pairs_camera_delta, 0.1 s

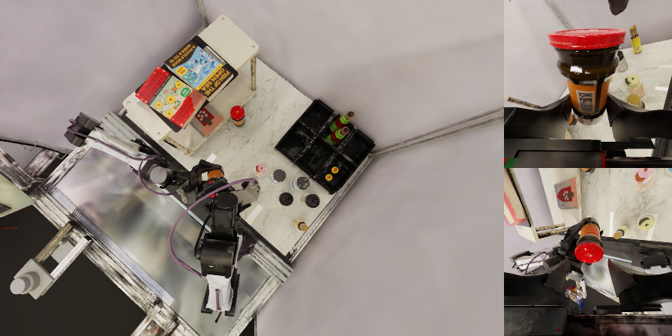R -118 83 657, -13 -52 84, 59 65 49, 85. L -130 28 773, 100 6 -1, -5 87 49, 64. Camera 1024, -1 -13 -99

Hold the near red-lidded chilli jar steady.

R: position x=+0 y=+5 z=+7 rotation rx=-2.8 ry=-0.5 rz=+0.5 grip=+1 | L: position x=+0 y=+2 z=+5 rotation rx=+0.4 ry=-0.9 rz=+0.2 grip=-17
